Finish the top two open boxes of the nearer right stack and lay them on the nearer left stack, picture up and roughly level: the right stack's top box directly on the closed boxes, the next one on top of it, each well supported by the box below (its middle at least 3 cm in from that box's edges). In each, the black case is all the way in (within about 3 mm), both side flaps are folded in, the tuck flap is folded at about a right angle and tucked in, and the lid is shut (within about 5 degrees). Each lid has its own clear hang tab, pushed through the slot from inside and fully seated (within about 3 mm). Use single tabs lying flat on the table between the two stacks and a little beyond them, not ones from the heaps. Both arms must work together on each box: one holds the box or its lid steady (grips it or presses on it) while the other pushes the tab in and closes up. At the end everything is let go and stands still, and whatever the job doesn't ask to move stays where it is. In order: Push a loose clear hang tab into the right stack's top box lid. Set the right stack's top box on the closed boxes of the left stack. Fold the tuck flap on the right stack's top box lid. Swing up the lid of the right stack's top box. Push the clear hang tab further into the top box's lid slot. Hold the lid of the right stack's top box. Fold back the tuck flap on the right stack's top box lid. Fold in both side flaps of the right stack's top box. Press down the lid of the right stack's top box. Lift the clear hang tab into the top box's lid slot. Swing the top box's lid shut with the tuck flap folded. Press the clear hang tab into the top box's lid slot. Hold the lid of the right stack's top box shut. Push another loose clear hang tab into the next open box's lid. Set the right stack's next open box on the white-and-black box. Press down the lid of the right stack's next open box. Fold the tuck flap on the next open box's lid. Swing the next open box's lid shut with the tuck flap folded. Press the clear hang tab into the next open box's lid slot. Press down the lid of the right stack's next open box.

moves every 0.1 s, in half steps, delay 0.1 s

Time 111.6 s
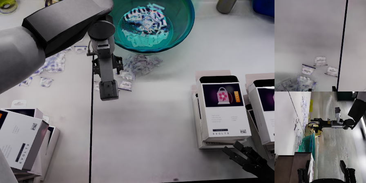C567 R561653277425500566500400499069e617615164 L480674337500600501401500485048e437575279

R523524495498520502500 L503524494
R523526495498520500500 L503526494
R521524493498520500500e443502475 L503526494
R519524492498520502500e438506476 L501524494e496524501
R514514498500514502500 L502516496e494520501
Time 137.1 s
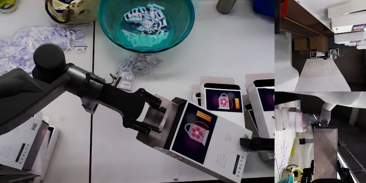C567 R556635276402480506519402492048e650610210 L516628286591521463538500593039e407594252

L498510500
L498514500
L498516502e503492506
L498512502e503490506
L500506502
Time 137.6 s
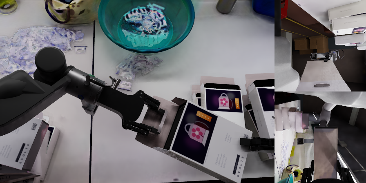C567 R556635276402480506519402492048e650610210 L515631286590521463538500592039e408594252

hold
hold
hold
L500500502500500500532
L500500502500500500532
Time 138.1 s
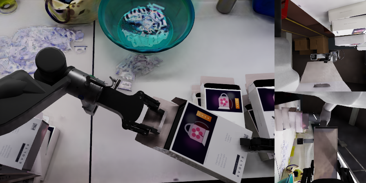C567 R556635276402480506519402492048e650610210 L515631286590521463538500592043e408594252

L500500500500500500523
L500500500500500500505
hold
hold
hold
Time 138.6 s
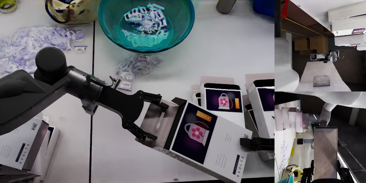C567 R556635276402480506519402492048e650610210 L515631286590521463538500593070e408593252

L500498500
hold
L493484489
L489470478
L486470466
L487476456
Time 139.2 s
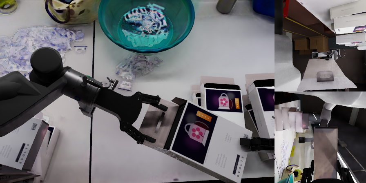C567 R556635276402480506519402492048e650610210 L514628283590521463538500593070e406593250

L504490466
L518502482
L527506507
L529504528
L529504528
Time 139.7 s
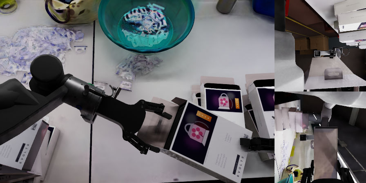C567 R556635276402480506519402492048e650610210 L517626279590521463538500592070e405592248

L530506518
L499498528e511488522
L466490544e508484513
L479494558
L509498556
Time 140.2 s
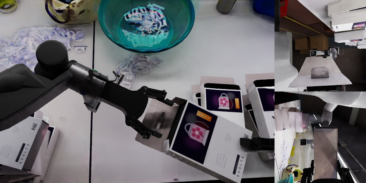C567 R556634276402480506519402492048e650610210 L517625288590521463538500592070e409590254

L525502523
L526506499
L513506473
L501506456
L501506456
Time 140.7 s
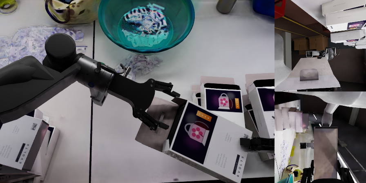C567 R556634276402480506519402492048e650610210 L521626291590521463538500592070e412590258

L507504461
L486498484513504496500
L461494507526506489500
L444492525530506488500
L440494527530506488500
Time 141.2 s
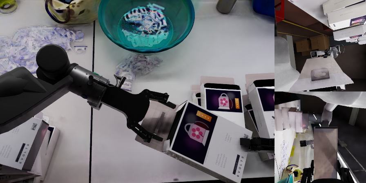C567 R556634276402480506519402492048e650610210 L517626285590521462541487590070e408591253

L444502527530504488500
L446510526530504488500e495494489
L464532518530504490500e500498500
L480550512530506490500
L508542497513504494500
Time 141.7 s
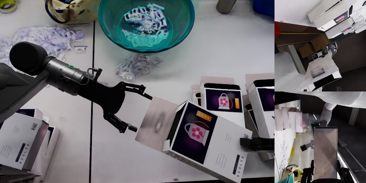C567 R556634276402480506519402492048e650610210 L505629290590521463543457580070e407591250

L532530488498500500500
L536528482490498503500
L530536484487498506500
L522536487489498505500
L520530488492500503500
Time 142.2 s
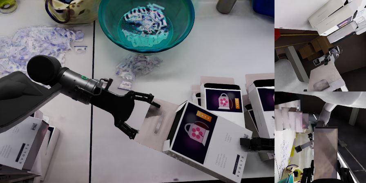C567 R556634276402480506519402492048e650610210 L511638288591521463542459581070e408593253

L496496498e501484504
L477464507e495472491
L461444519
L457442521
L478462513
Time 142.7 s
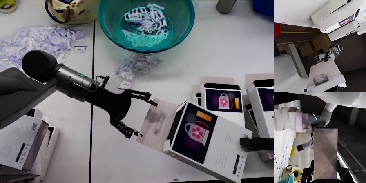C567 R556634276402480506519402492048e650610210 L509634288590520462543463582070e408590253

L500482504
L515498494
L517502494
L517504492
L511504495e503486504
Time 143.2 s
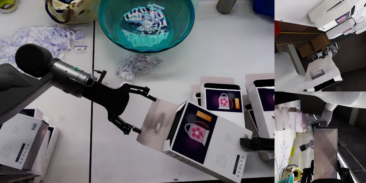C567 R556634276402480506519402492048e650610210 L508629289590521463543462582070e407589252

L509504493e503486506
L511504495
L513504494
L513504494
L509504495
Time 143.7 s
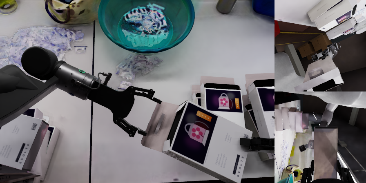C567 R556634276402480506519402492048e650610210 L511630288590521463543462582070e408587253

L504504497
hold
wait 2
L492512501487496504500
L481524506472494511500
L481546508466492514500
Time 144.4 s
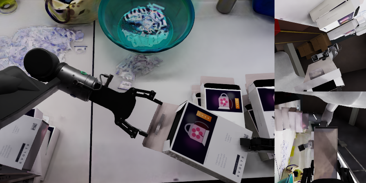C567 R556634276402480506519402492048e650610210 L511631288590521463542469585070e409587253

L487560506466492516500
L498556498466492516500
L508546497468492514500
L519522494483496506500
L523506491
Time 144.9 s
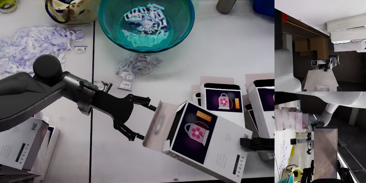C567 R556634276402480506519402492048e650610210 L510643288590521463538499592070e410589257

L513476494e502480500
L500454498e497470492
L496450501
L498456502
L504460499
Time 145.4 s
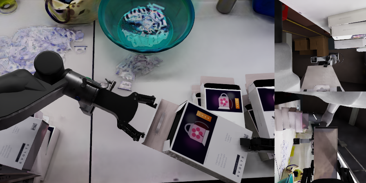C567 R556634276402480506519402492048e650610210 L512636287590521463538500592070e410585256

L510462497
L519466492
L523470491
L523478491
L521486493
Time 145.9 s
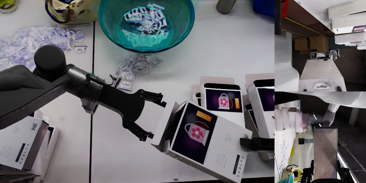C567 R556634276402480506519402492048e650610210 L516628286590521463538500592070e410583255

L517490494
L513492494
L508494497
L508494497
L510494497
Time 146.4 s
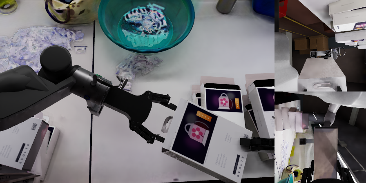C567 R556634276402480506519402492048e650610210 L520626284590521463538500592070e410582255

L508496499
L502502500
L500506502
L500506502e503492504
L500504502
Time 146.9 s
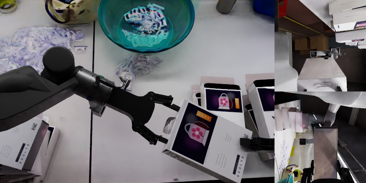C567 R556634276402480506519402492048e650610210 L521627283590521463538500592070e411582256

L498500504
hold
hold
hold
hold
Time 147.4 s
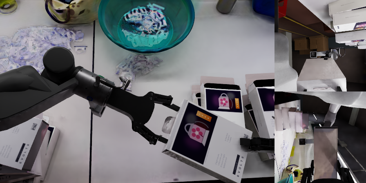C567 R556635276402480506519402492048e650610210 L521627284590521463538500592070e411581257

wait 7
L496516501
L491534505
L490542501
L492540497
L490526483
L486514470
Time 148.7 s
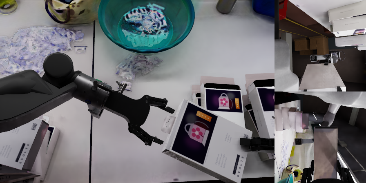C567 R556635276402480506519402492048e650610210 L519634284590521463538499592070e411583257

L486502466
L490496470
L494492483
L497488494
L498486500
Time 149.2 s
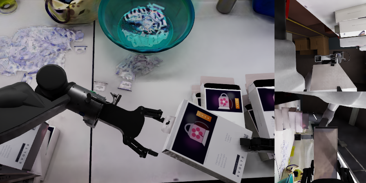C567 R556635276402480506519402492048e650610210 L516634278591521463538499593070e408584252

L496484501e495506491
L500484504e497506494
L501486506
L505492507
L509498509
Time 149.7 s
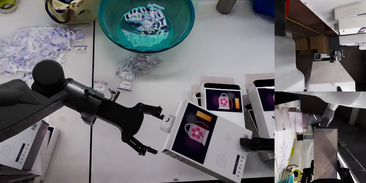C567 R556635276402480506519402492048e650610210 L515631279591521463538499593070e407584250

L507498507
L503500504
hold
hold
hold
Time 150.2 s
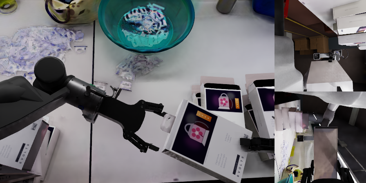C567 R556635276402480506519402492048e650610210 L516630280591521463538499592070e408583252

L510502499
L514504498
L512504498
L513504496
L513504494
L513502492
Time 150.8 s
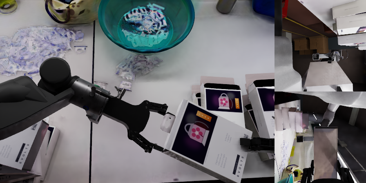C567 R556635276402480506519402492048e650610210 L519631280591521463538500593070e409583253

L511502493
L507502495
L504500497
L504500497
L504500497
L504500497
L504500497
L504500497
L504500497
L494496501
L483494506
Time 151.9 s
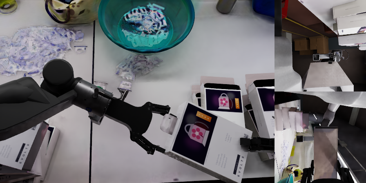C567 R556635276402480506519402492048e650610210 L520631279590521463538499592070e409583254

L474494511
L474494513
L474492513
L476494513
L476492515500496500500
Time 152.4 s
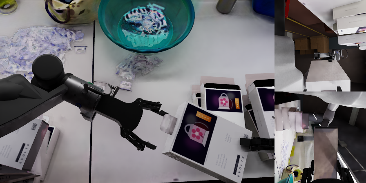C567 R556635276402480506519402492048e650610210 L514630281590521462538500592070e408583251

L478488517500494500500
L477486519500494498500
L478486517500494498500
L482490514
L486486516500494498500
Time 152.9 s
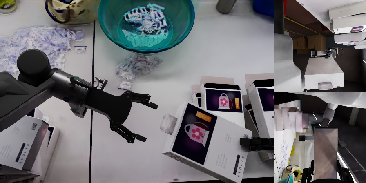C567 R556635276402480506519402492048e650610210 L509627285592520466535500594070e406584248

L487484521500490498500
L487482523500490498500
L487480523502490498500
L487480523502490498500
L487480523500488496500
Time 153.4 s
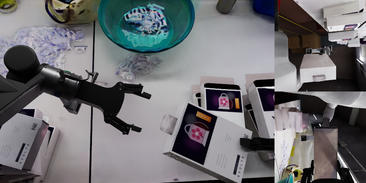C567 R556635276402480506519402492048e650610210 L506623290595518473528499596070e405584245

L487482523500488496500
R494500501 L485482522500490498500
R488498501 L487482523500490498500
R484498500 L487482523500490498500
R484498500500498498490e504494515 L487482523500490496500
